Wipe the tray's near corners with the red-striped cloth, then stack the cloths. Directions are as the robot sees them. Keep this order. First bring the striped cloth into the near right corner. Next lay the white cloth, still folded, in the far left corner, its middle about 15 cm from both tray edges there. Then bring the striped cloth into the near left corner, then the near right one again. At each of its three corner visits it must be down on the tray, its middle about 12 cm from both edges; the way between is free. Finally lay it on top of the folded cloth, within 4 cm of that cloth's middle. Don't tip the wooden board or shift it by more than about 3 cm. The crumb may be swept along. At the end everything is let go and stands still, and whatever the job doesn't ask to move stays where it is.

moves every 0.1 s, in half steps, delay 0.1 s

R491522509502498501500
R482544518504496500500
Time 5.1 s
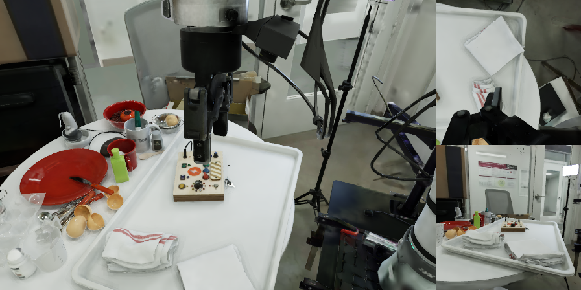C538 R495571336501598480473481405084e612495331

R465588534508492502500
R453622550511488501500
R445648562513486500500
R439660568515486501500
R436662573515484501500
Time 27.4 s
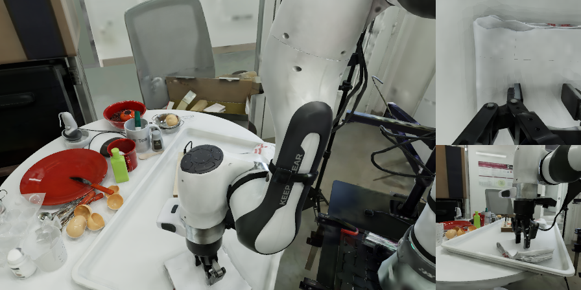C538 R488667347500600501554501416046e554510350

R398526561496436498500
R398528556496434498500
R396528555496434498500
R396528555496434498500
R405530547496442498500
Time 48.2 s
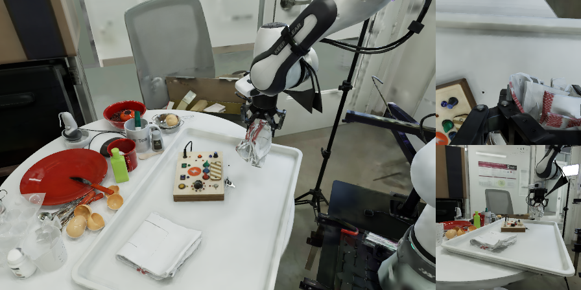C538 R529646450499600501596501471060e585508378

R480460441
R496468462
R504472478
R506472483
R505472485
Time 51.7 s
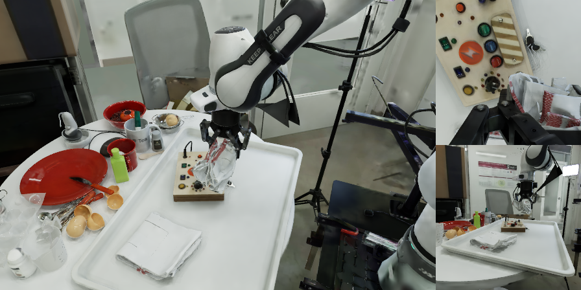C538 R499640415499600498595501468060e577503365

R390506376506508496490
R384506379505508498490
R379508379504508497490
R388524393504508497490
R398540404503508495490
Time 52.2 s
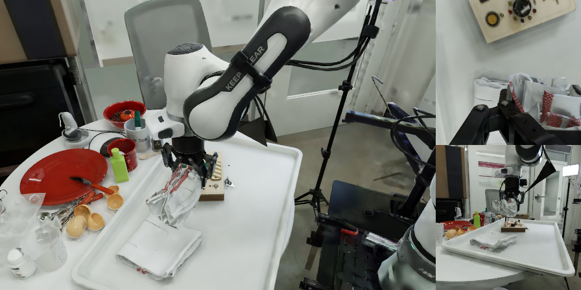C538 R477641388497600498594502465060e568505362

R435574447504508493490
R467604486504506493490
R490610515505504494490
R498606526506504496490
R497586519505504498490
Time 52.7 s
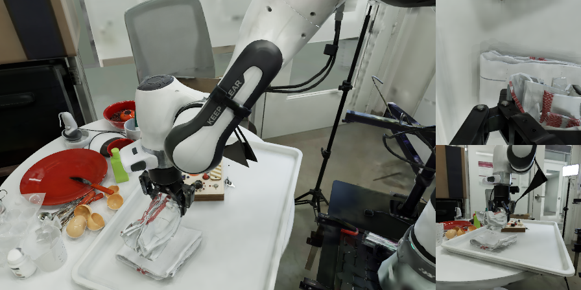C538 R467654379499600497593500463060e557514366

R495568511507502499490
R493540505507502499490
R494520504507500499490
R496508504507500499524
R497502505508500497524
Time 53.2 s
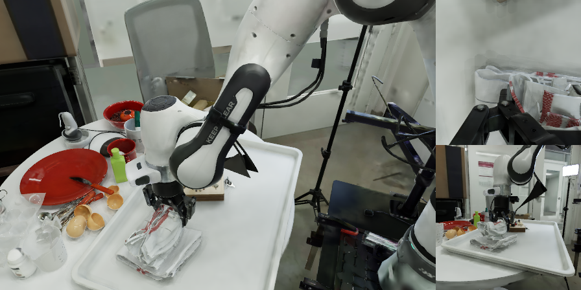C538 R467664380499600496593499462060e552520370

R500502504508500497524
R500504504508500497518
R504504502505500498510
R504502502
R503500504
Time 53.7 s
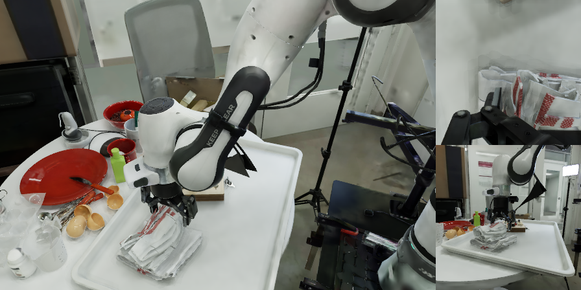C538 R466665380500600499593500463084e551520370

R503500504
hold
hold
hold
hold
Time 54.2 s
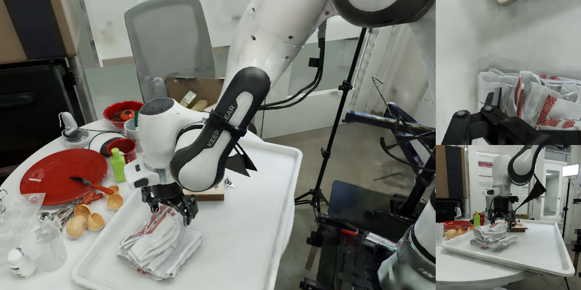C538 R466665381500600500593500463084e551520369

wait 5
R501476498
R501454498
R501414498
R504382497
R505356494
R505344489
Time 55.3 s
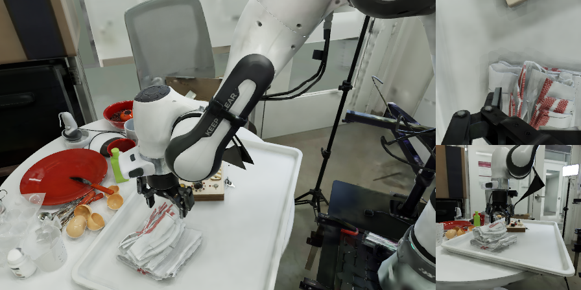C538 R464655381499600501592502462084e555516367

R503348486
R500356482
R499386484
R501414485495498497500
R504450488495498497500
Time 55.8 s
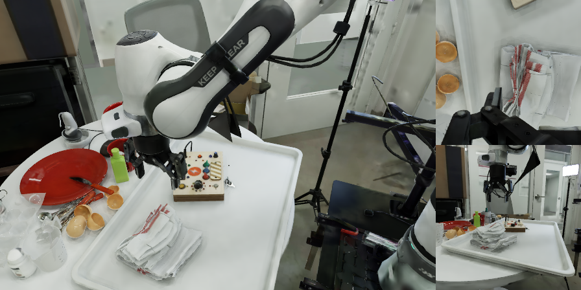C538 R462629380499600503592502461084e564506358

R507478490492496498500
R507492490492496498500
R507498490492496498500
R507496490492498498500
R507496490492498498500
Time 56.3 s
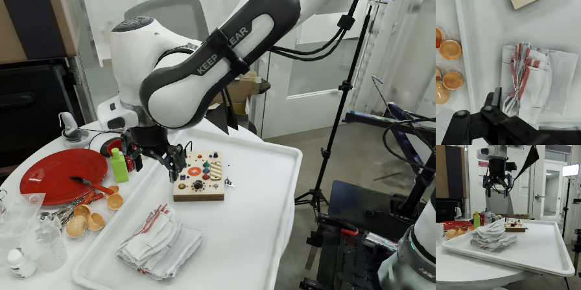C538 R462625380499600503592502461084e566504356

R506496492494498499500
R503496495
R501496498
R501496498
hold
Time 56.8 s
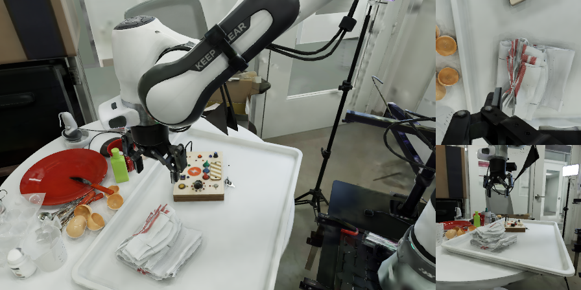C538 R462625379500600500593500462084e566504357

hold
hold
hold
hold
hold
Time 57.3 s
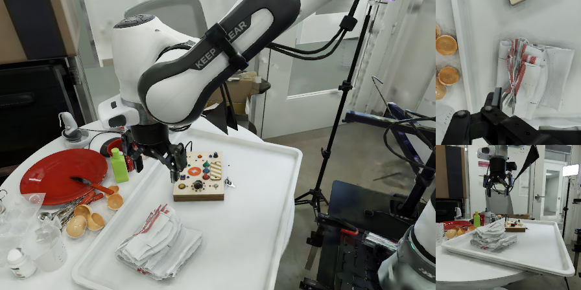C538 R462624378500600500593500462084e567504356

hold
hold
hold
hold
hold
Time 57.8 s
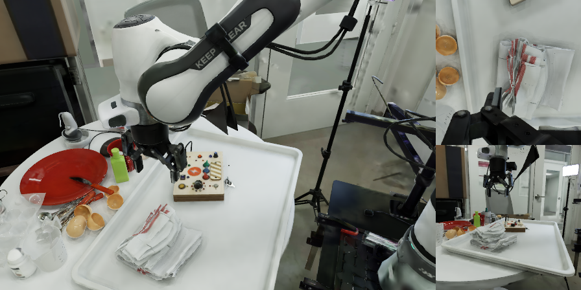C538 R462624378500600500593500462084e567504356

hold
hold
hold
hold
hold
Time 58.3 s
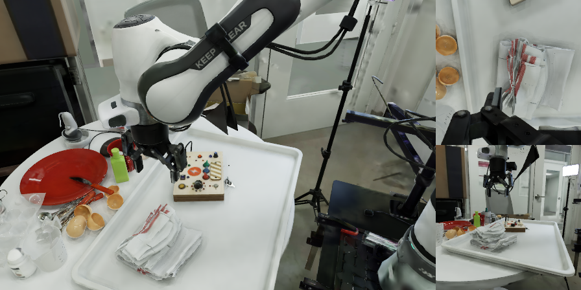C538 R462624378500600500593500462084e567504356

done
